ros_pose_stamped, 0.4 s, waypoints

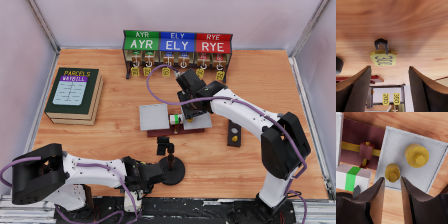R 329 -57 114, 45 16 -88, 37 -93 2, 25. L 150 135 22, 35 5 -94, -3 100 4, 54. Camera -164 16 965, 50 1 -86, 2 -100 0
right_pose: {position: {x: 0.3294, y: -0.0572, z: 0.1137}, orientation: {x: -0.951, y: -0.184, z: -0.244, w: 0.039}}
right_gripper: {position: 0.0251}
left_pose: {position: {x: 0.1498, y: 0.1346, z: 0.0218}, orientation: {x: -0.010, y: 0.984, z: 0.022, w: 0.179}}
left_gripper: {position: 0.0537}

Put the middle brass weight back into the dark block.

right_pose: {position: {x: 0.3333, y: -0.0554, z: 0.1068}, orientation: {x: -0.950, y: -0.182, z: -0.248, w: 0.044}}
right_gripper: {position: 0.0261}
left_pose: {position: {x: 0.1509, y: 0.1288, z: 0.0096}, orientation: {x: -0.013, y: 0.983, z: 0.008, w: 0.183}}
left_gripper: {position: 0.0534}
